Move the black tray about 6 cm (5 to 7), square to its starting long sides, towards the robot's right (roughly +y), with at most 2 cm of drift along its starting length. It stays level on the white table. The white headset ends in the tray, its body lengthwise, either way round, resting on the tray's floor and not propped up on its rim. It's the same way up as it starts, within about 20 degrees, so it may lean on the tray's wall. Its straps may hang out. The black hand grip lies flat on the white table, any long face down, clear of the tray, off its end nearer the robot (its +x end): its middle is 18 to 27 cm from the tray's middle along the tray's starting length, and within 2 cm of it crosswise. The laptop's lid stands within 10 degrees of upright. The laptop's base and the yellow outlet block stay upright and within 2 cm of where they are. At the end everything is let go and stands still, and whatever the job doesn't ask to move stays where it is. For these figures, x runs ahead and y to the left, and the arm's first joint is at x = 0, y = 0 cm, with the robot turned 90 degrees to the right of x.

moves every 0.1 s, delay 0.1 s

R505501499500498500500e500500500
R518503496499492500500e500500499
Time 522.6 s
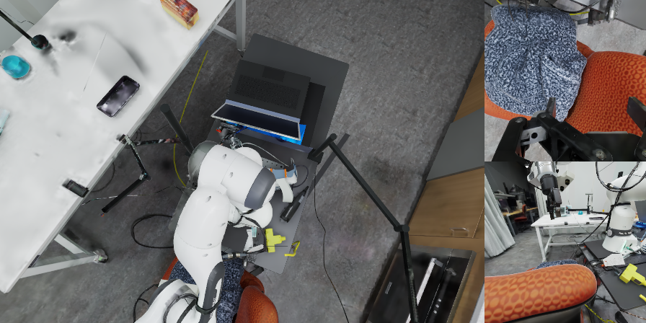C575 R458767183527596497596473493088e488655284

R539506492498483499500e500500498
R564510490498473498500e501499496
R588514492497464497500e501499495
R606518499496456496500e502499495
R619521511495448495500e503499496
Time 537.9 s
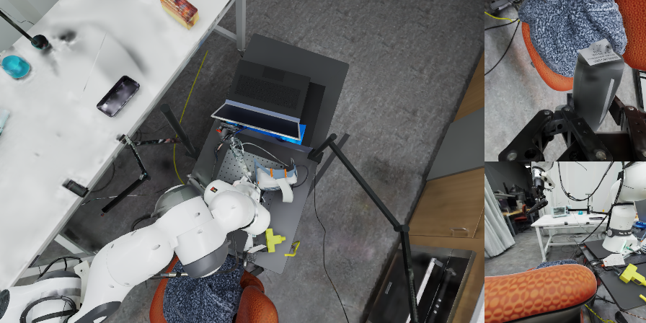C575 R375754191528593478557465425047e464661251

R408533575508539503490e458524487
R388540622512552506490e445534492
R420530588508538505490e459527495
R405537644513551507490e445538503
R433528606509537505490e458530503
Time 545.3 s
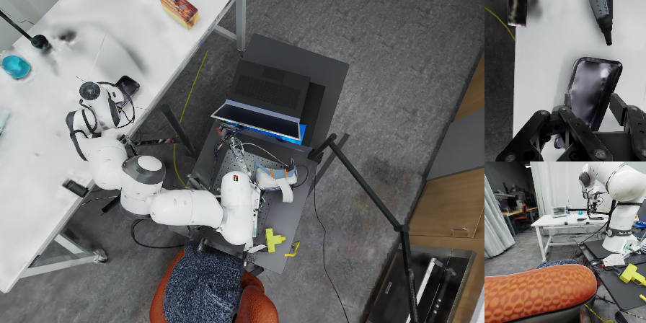C575 R333791394472592526413464533052e417701283

R513492524492507502500
R512493522492507502492
R508496517493506501492
R506497514493505501493
R504499511494504500500
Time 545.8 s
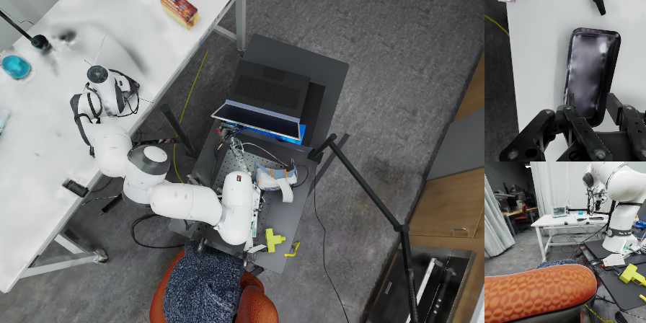C575 R339787405471593523418463544044e419701291

R503501509495503500500
R502502507495503500500
R502503505495502500500
R502503504495502499500
R502503504496502499500
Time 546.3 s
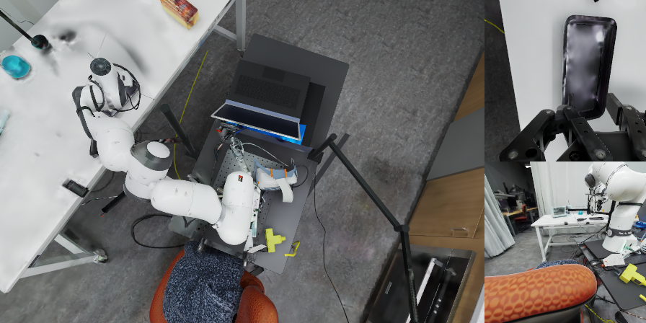C575 R341786410471593522421463549044e420702295

R501503504496502499500
R501504502496501499500
R500504499496501499500
R499504497496500499500
R498504496496500499500
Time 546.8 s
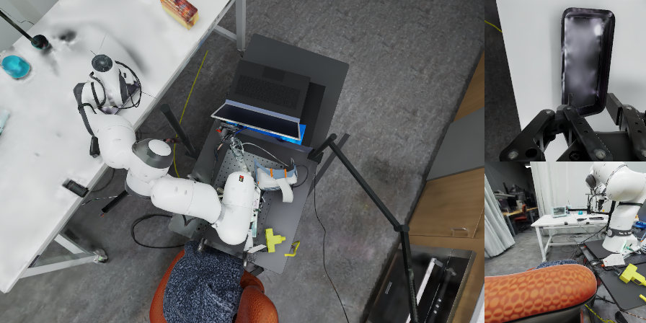C575 R342785413471593522422463551044e420703297

R498504495497499499500
R498504495497499499500
R499504496
R500502498
hold
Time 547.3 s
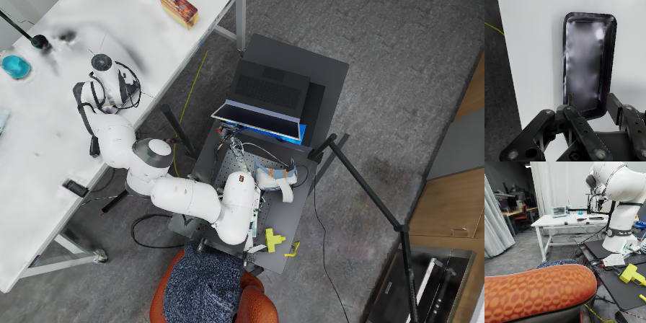C575 R342786411471594519422465551044e420703297

hold
hold
hold
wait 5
R500516499
R499531499
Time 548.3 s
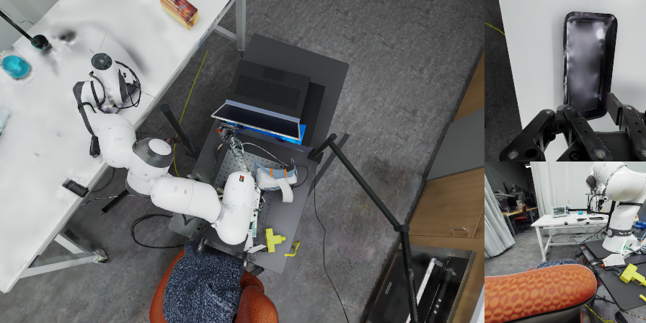C575 R342786412471594519422466552044e420704298

R499538499
R499545500501500500491
R498546503502500500491
R497541505503499501493
R495536508503499502500
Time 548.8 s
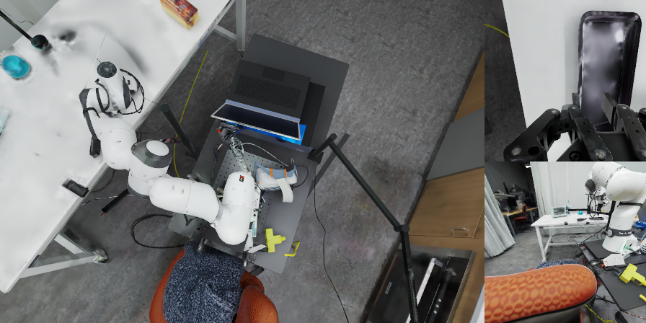C575 R343801410473595517422469554034e418710298

R493528509503498502500
R492522510503498502500
R492516510503498503500
R492512510503498503500
R492510509503498503500
